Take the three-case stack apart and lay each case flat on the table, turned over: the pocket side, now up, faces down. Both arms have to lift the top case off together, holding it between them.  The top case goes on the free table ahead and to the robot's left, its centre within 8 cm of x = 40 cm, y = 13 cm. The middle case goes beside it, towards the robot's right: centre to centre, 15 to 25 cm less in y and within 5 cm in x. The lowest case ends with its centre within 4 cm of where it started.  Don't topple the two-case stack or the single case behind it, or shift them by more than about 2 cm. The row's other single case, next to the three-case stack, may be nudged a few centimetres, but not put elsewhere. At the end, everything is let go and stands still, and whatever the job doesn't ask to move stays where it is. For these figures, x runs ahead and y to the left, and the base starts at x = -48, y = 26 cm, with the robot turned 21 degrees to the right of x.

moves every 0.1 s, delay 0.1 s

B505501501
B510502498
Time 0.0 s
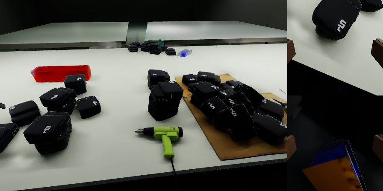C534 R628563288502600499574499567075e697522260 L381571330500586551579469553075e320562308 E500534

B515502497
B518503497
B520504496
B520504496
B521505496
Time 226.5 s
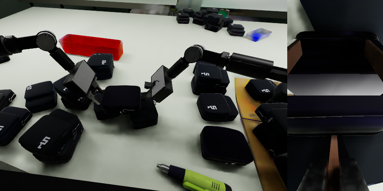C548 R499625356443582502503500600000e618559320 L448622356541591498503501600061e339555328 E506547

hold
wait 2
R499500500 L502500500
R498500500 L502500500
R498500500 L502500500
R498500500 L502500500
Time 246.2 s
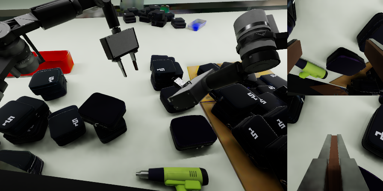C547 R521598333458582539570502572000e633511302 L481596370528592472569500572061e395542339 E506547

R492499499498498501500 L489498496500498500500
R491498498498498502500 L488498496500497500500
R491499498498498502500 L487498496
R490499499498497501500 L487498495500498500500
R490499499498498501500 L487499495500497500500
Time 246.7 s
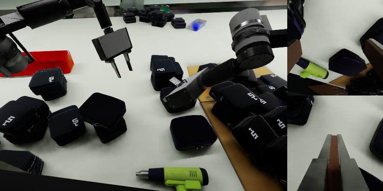C547 R516598332454582535566506575000e632514304 L475595367529592474566500575061e386541339 E506547

R490499498499498502500 L486499495
R490498498499497502500 L487498495500498500500
R494499499 L492498497
R494500499499499501500 L491499497500498500500
R491499499498498501500 L488500496500497500500
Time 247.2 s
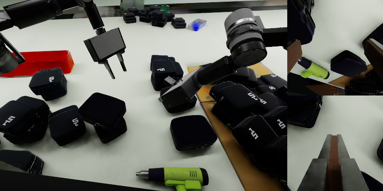C547 R512597331451582531563509577000e631516306 L469594365530592475563500578061e377541338 E506547

R490499498498497501500 L487499495
R490499498498498502500 L487499495500498500500
R490500498498498502500 L487499496500497500500
R490500498499497501500 L487499495500497500500
R490499499499497501500 L487499495
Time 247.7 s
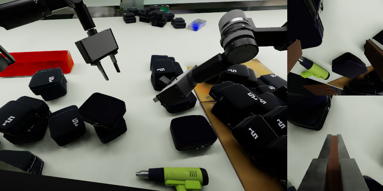C547 R507596330448581526559513579000e629520308 L462594363532592476559501581061e368541337 E506547

R494499499 L491499497500499500500
R494500499499499501500 L492499497500498500500
R491500498498498501500 L489500496500497499500
R490500498498497502500 L487500495
R490500499498498502500 L486500495500498500500
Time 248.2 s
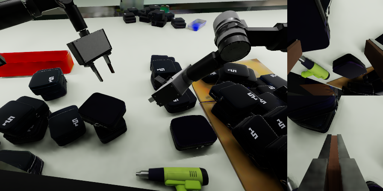C547 R502596330445581522556516582000e627523310 L456593360533592477556500583061e361541335 E506547

R491500498498498501500 L487500495500497500500
R490500498498497501500 L487500495500497500500
R490500498498498502500 L487500495
R494500499 L491499497500499500500
R494501499499498501500 L491500497500498500500
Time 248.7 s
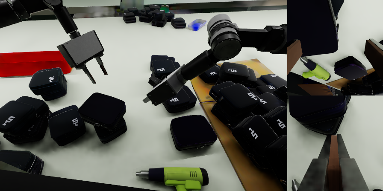C547 R497596329442580517552520583000e624527312 L450594358534592479553500585061e353542332 E506547

R491501498499497501500 L489500496500497500500
R490501498499498501500 L487500495
R490501498498498501500 L487501495501498500500
R490501498498497502500 L487501496500497500500
R490500499498497502500 L487500495500497500500
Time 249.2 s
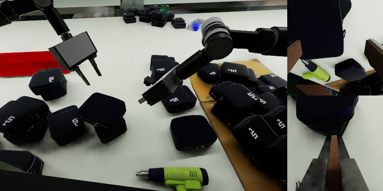C547 R493596328440579512548523585000e622530313 L443594355535592480549500587061e346542329 E506547

R490500499498498501500 L487500495
R493501499 L491500497500499500500
R494501498499498501500 L492501497500498500500
R492501498499497502500 L489501496500497500500
R490502498499498502500 L487501495
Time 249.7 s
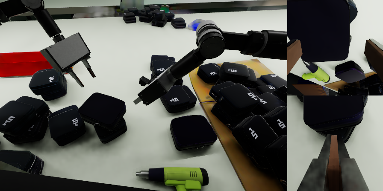C547 R488597327437578508544526586000e619534315 L438594353535592482545500589061e340543326 E506547

R491501498498498501500 L488501495500498500500
R492501499 L489501496
R492501499499498501500 L490501497500498499500
R493501499 L491501497
R494501499499499501500 L492501497500498500500
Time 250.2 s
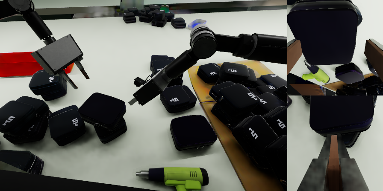C547 R484597327436576504540529587000e616538316 L432595351537591483542500591061e333545323 E506547

R495501499499498501500 L493501497
R496501499 L495500498
R496500499499499501500 L496500498
R496500499 L495500498500499500500
R497501499 L495501498
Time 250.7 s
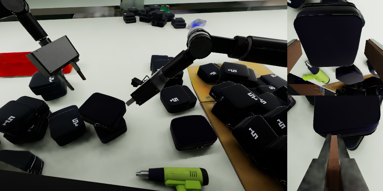C547 R482597326434575501537531587000e615541317 L429595350537591484540500592061e330545321 E506547

R497501499499499500500 L495501498
R497501500 L496500499500499500500
R497501500 L497500499
R497500499500499501500 L497501499
R498500499 L497501499
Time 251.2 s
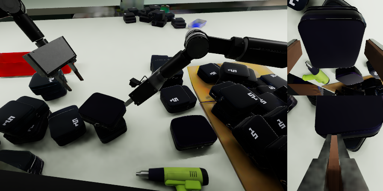C547 R480598326434575500536532588000e613542317 L426595349537592484539500592061e328546319 E506547

R498501500 L497500499500499500500
R498501500 L498500499
R498500500499500500500 L498500499
R498500500 L498500499
L498500499
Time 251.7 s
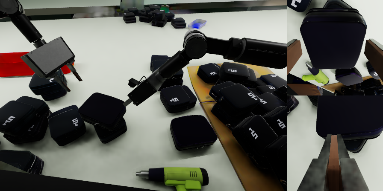C547 R479598326434575499536533588000e613543318 L425596348537591484538500592061e327546318 E506547

R499501499500499501500 L498500499
R498501500 L498501499500499500500
R498500500 L497501499
R498500499 L497500499
L498500499
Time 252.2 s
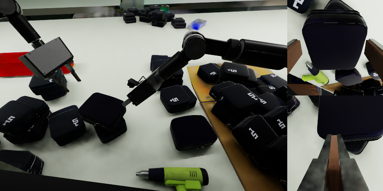C547 R478598325433574498534533588000e612544318 L424596348537591485537500593061e326546317 E506547

R498500500499499500500 L498500499
hold
hold
hold
hold
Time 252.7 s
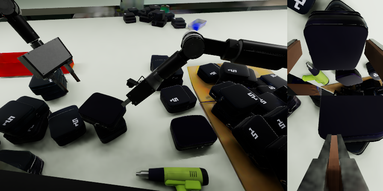C547 R478598325433574497534534588000e611545318 L423596348537591485537500593061e325547317 E506547

hold
R498506501 L502506499
R496511502 L504511498
R498508501 L503508499
R498509500 L502509499
R497512501 L503513499
R497514501 L503514498
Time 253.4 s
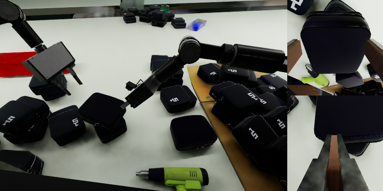C547 R476603326433574497534534588000e610547318 L425600347537591485537500593061e325548317 E506547

R497514501 L503514498
R498509501 L501509499
R499509500 L500509500
R500512500 L501512500
R500514500 L501514499
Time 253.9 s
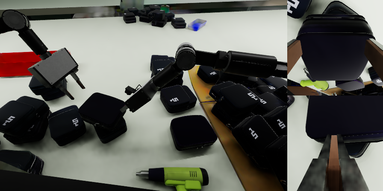C547 R475609326433574497534534588000e609551319 L426606347537591485537500593061e325551318 E506547

R499513500 L500513499
R499510500 L500510499
R500509500 L500509500
R500509500 L500509500
R500509500 L500509500
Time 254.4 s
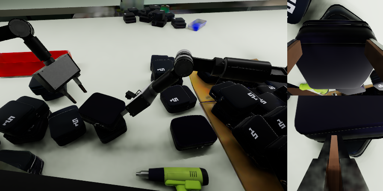C547 R475615326433574497534534588000e609555319 L426612347537591485537500593061e325553318 E506547

R500508500 L500509500
R500507500 L500508500
R500507500 L500507500
R500506500 L500506500
R501505500 L500505499
